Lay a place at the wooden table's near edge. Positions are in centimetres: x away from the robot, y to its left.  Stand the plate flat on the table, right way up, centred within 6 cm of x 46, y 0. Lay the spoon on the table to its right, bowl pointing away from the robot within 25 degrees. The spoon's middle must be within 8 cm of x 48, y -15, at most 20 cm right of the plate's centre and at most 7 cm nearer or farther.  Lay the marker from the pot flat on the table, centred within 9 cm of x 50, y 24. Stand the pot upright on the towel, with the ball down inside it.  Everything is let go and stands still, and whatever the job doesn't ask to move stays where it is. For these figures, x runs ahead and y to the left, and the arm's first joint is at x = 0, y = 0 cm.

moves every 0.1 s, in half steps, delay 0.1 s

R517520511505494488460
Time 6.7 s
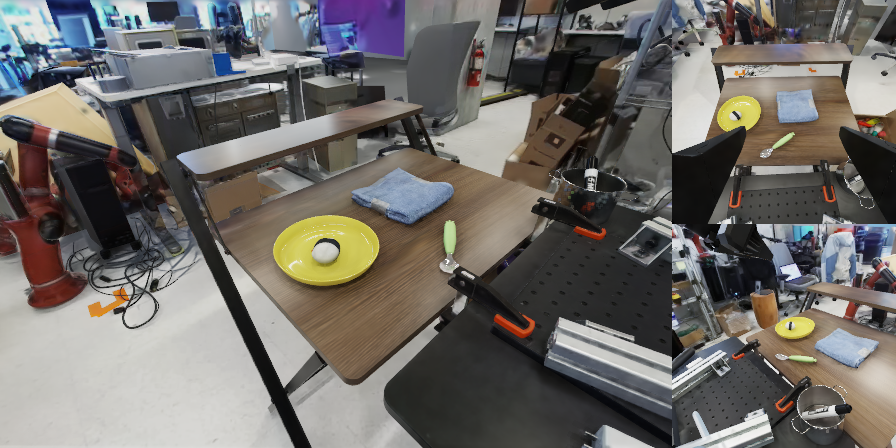C534 R568501355454564561580500561087

R533542520507488476460
R550560529517470447468
R556564531522456425489
R560570532521442411506
R564570534515438409500
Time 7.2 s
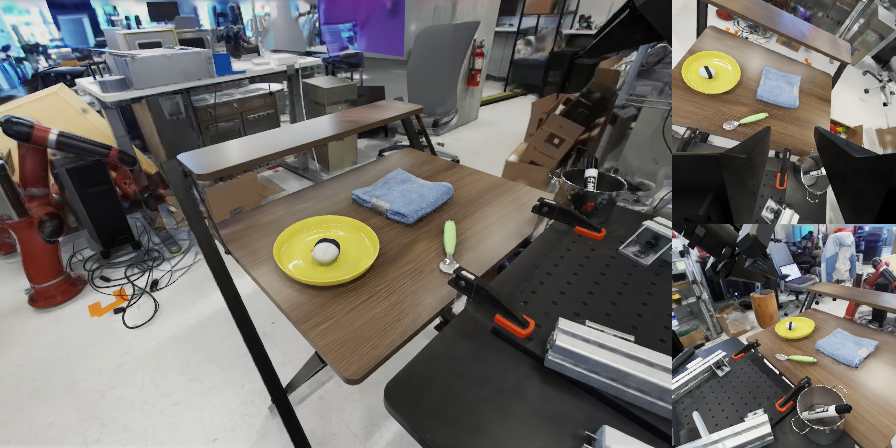C534 R577513361466573559555464576039

R562570534507432414500
R562572534501428416500
R562572534495424422500
R560570532489420423500
R560572534482416431500
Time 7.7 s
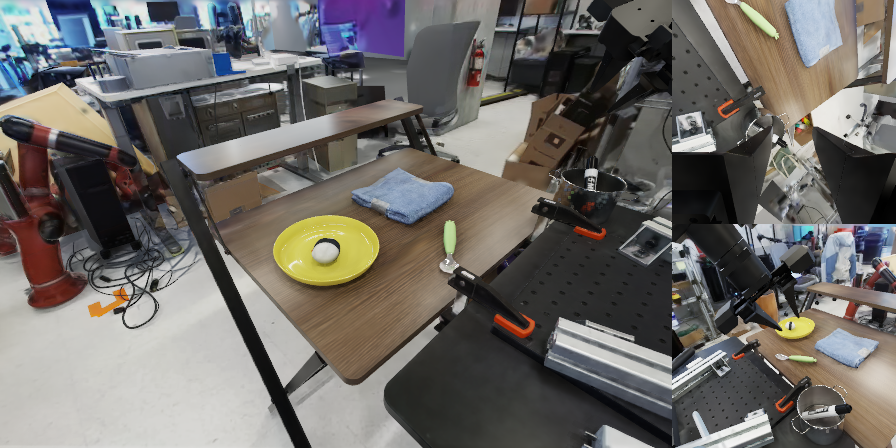C534 R593531369490588547468452582037

R560572532476414436500
R562580534471418446500
R562582536469420454500
R548570529480452473500
R533556520493480490500
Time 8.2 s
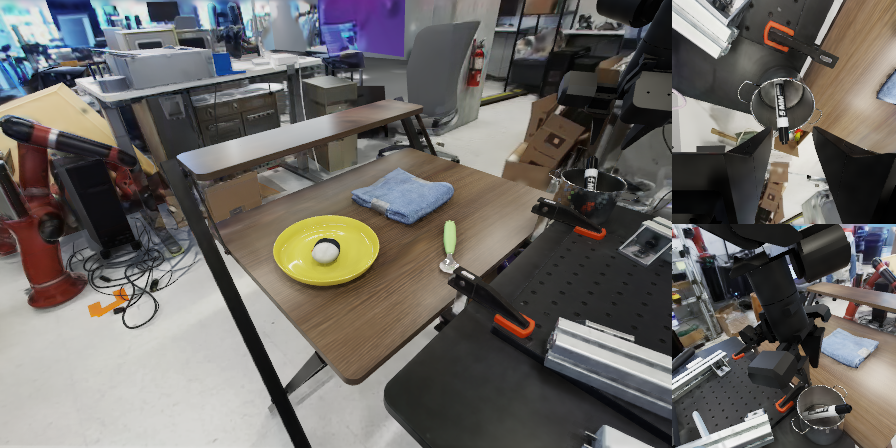C534 R609551377507596526409495541037

R513532509
R504512502
hold
hold
hold
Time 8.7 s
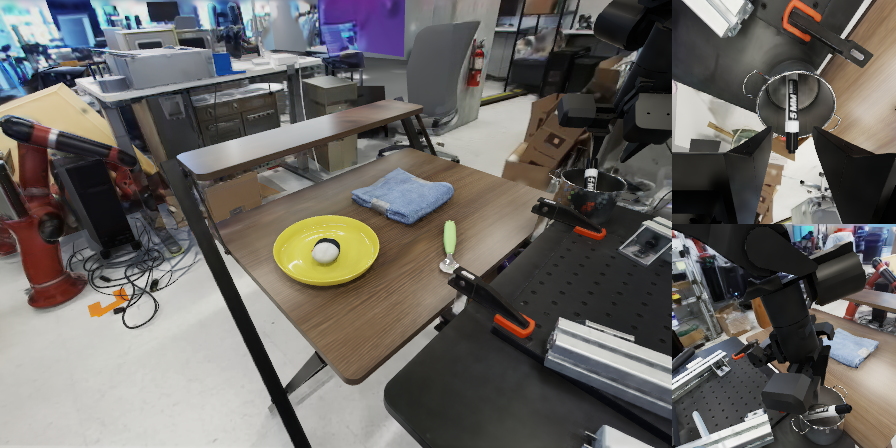C534 R612556379508597525407498536037

hold
R502522506488502505500
R503542514477504511500
R501556512477502511500
R500558508482500507500
R500550506490500503500
R500542504
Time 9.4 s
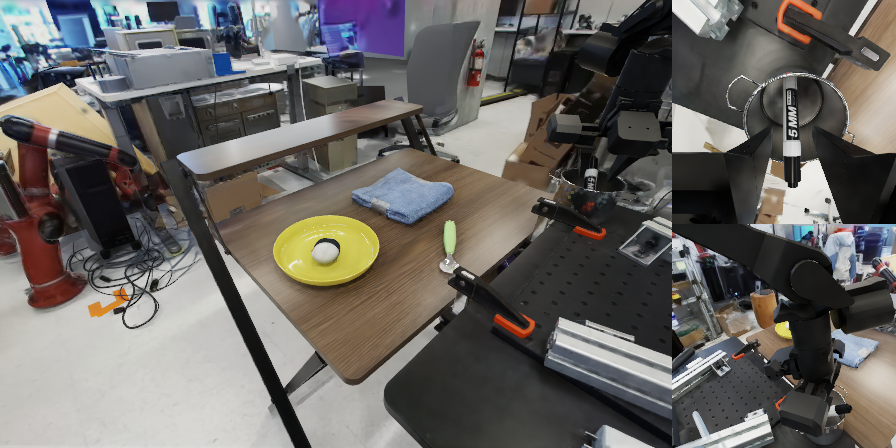C534 R612567381502599510408498539037

R500524500
R498508500
hold
hold
hold
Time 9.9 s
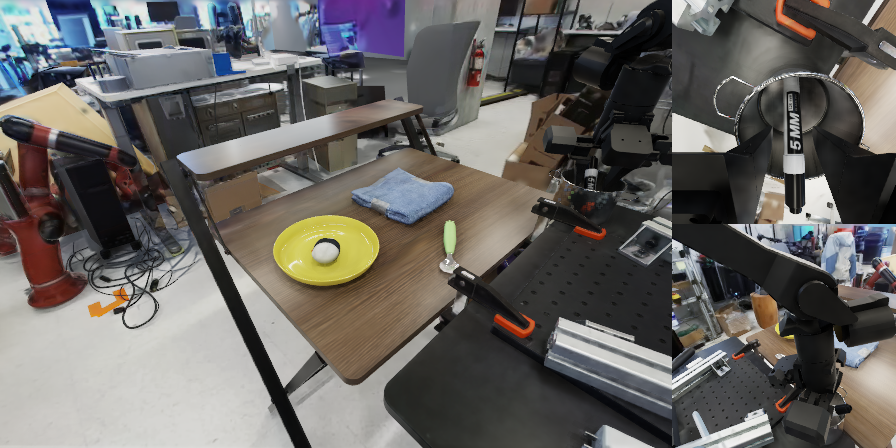C534 R612571381502600509408498539037

hold
R500500500500500500471
R500502498500500500471
R500500500500500500485
R500502500500500500495
R500500500500500500495
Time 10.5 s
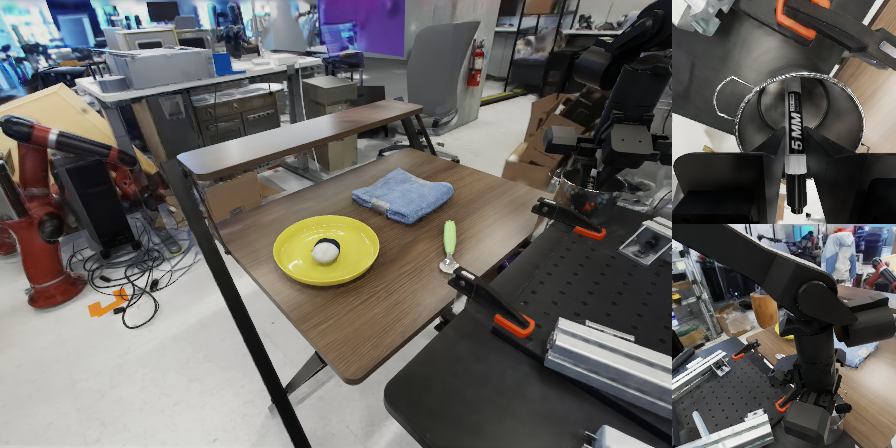C534 R612571381502600509408498539014

R500500500500500500495
R502476504
R504450506
R499420510502502502490
R495402510504504502490
R462416496506512506490
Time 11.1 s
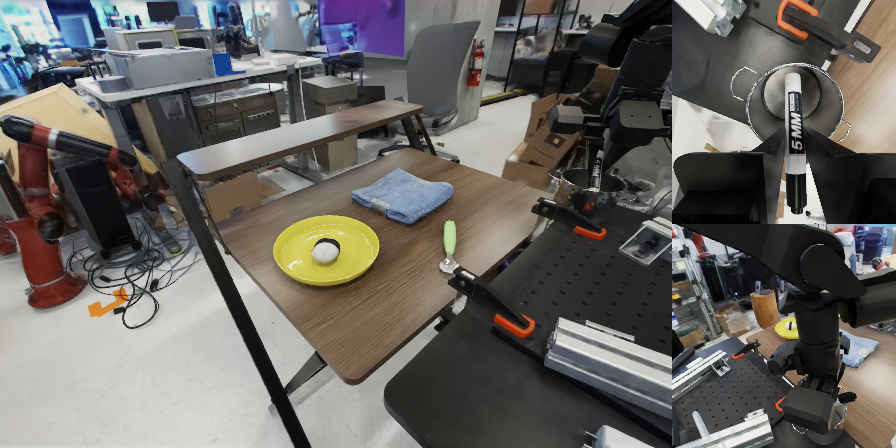C534 R613560383501600510408497539014

R431438478507520510490
R398470460509530519490
R383490449511536525490
R375510442506540528490
R375520444504540530490
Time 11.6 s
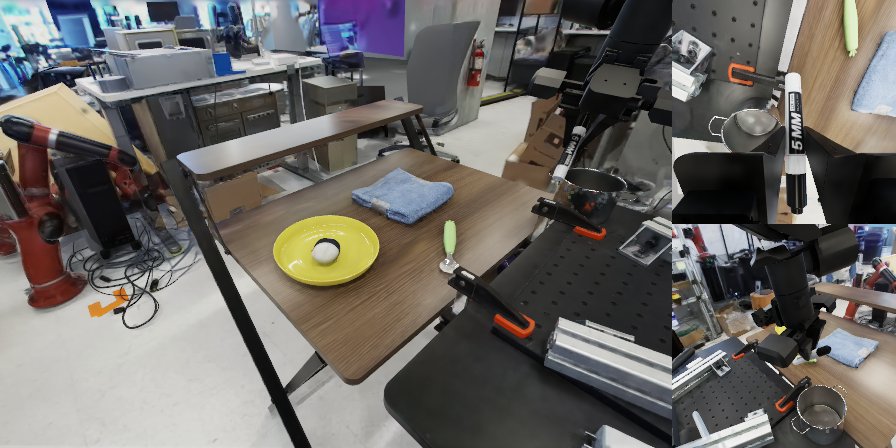C534 R591550375491598517421483558014

R379528445500540532490
R379532443496538534490
R379536443490538535490
R379536443486536535490
R381542443480534533490
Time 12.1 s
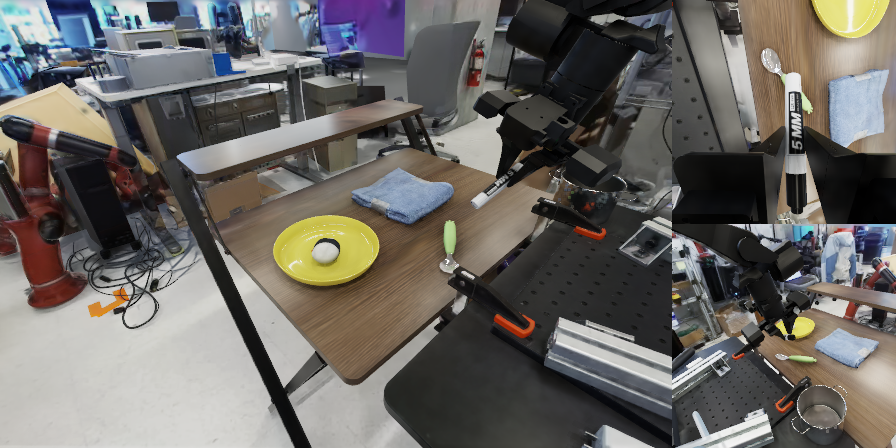C534 R560557360472594521452467581014

R383544443478534533490
R383546443472534532490
R383548443468534530490
R385550441464530528490
R385550443462528526490
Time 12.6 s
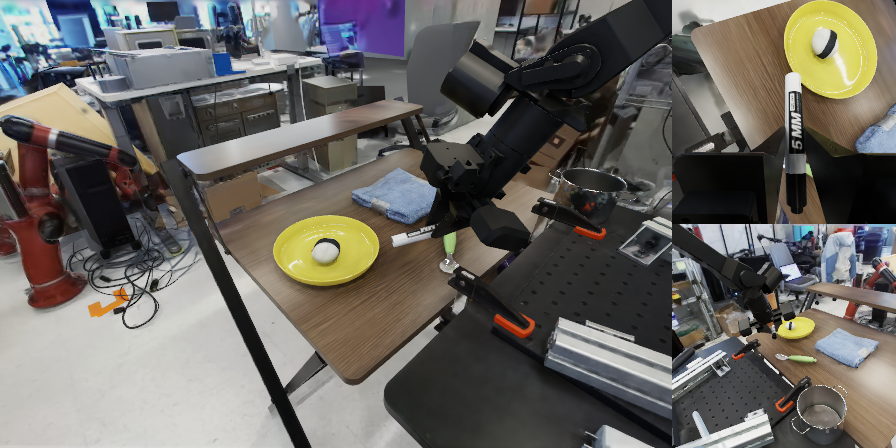C534 R528571345452587510490483598014

R391552447469522518490
R397552448479514513490
R426542464490508507490
R451534477496502504490
R478518493
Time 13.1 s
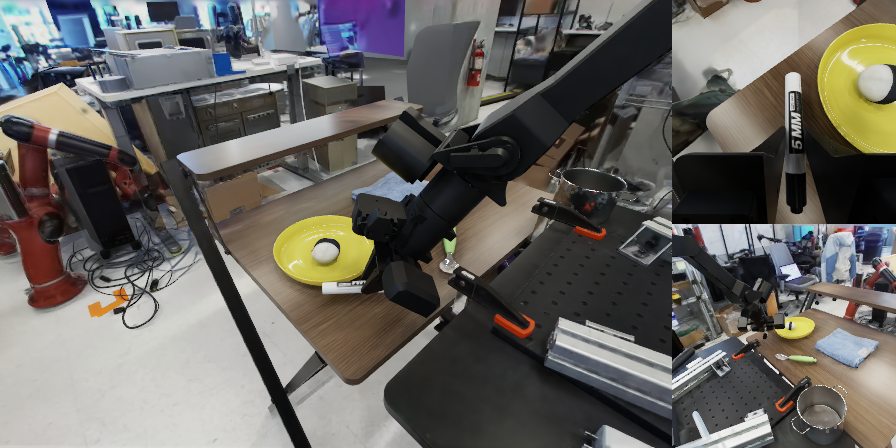C534 R507582334444583502502499600014

R492506498
hold
hold
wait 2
R500510502
R498522500
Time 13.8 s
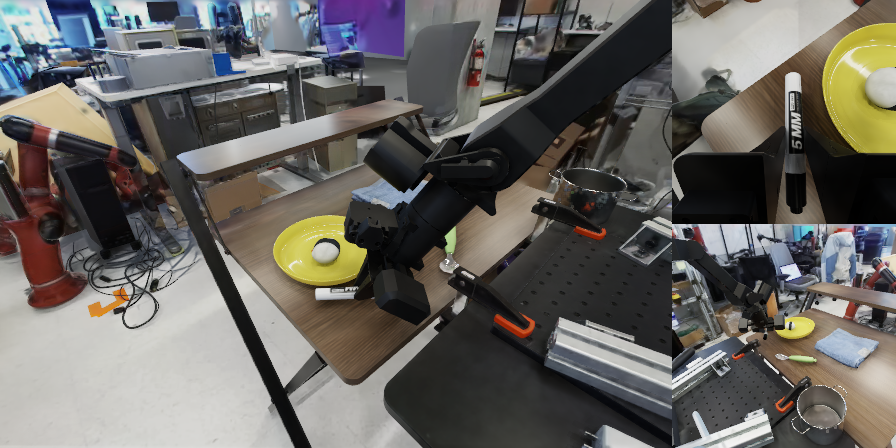C534 R506584334444583502502498600014

R500526500
R500524500
R500512500
R500506500
hold
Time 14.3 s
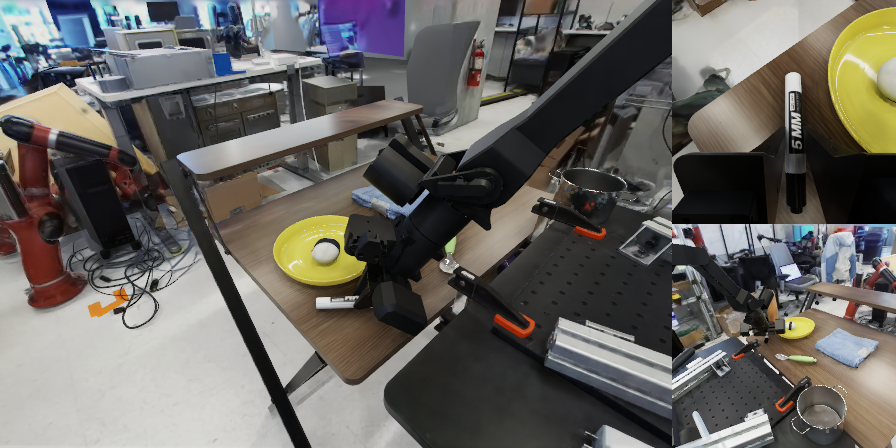C534 R506588334444583502502498600014

hold
R502500498500500498537
R502500500500500500537
R500498500500500500531
R500498500500500500509
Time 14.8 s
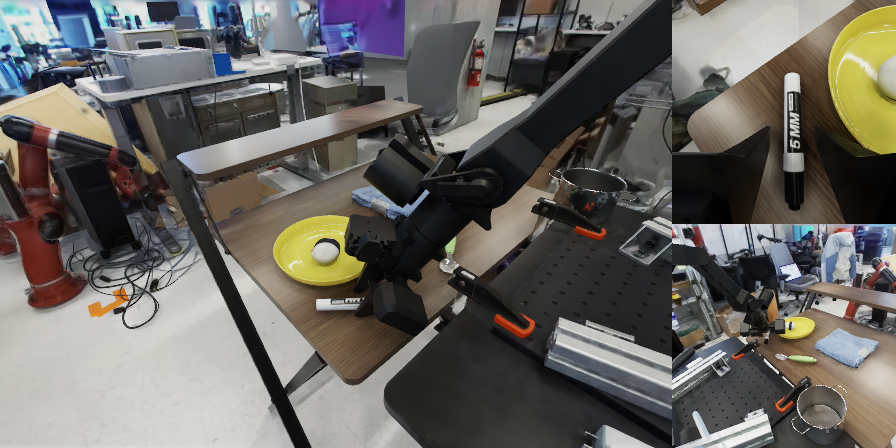C534 R506588334444583503502498600047

R504480500
R508462502
R500438532498526496500
R490422564495552490500
R472428593495570490500
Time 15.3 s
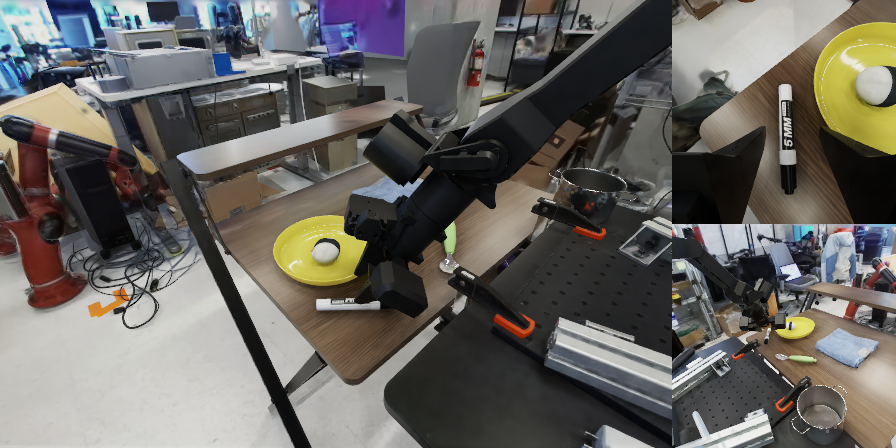C534 R506580337446584507512499599050

R462446608496574492500
R465480586498548496500
R473502556500520498500
R486510525
R496502506
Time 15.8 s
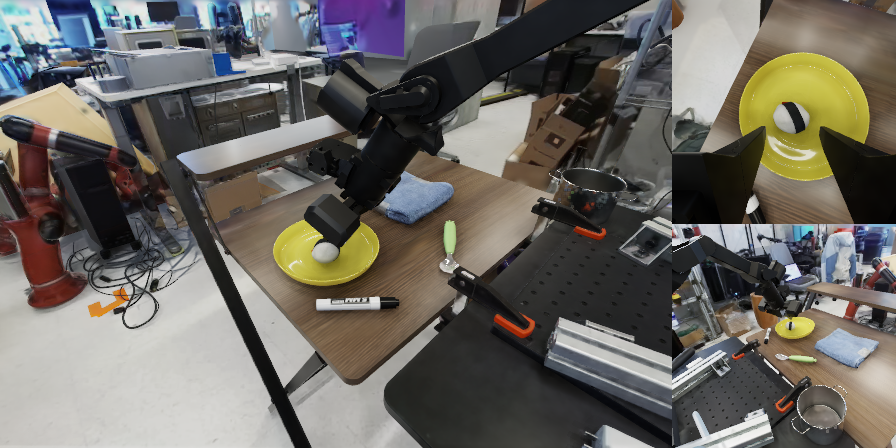C534 R498572358458587526551499586050

R500500500
hold
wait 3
R494518504498500500526
R488532505500500500526
R483548509500500498514
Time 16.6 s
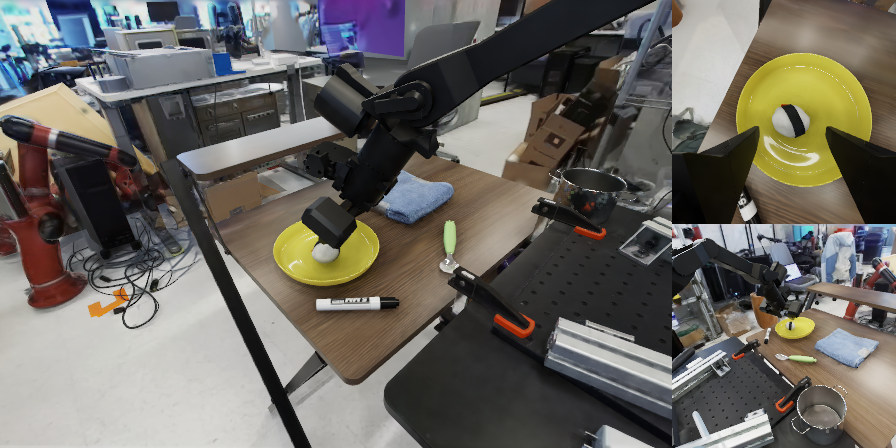C534 R497574358458587526551499586071

R481556513
R483546511
R490534507
R494516502
R496504500
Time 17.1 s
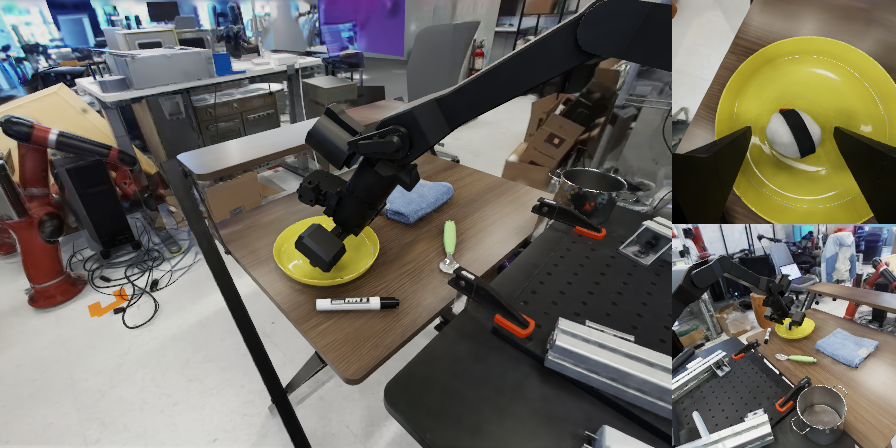C534 R494585360459587526551499586077

hold
hold
hold
hold
R500500500500502500460
R502498502500502500460
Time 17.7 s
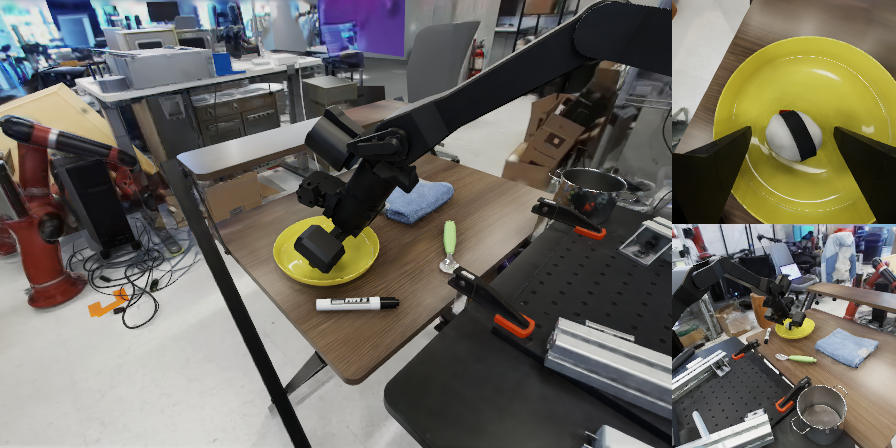C534 R494585360458587526551499586069

R500500500500500500464
R502500500500500500486
R500500500500500500489
R500498502500500500490
R498498500500500502490
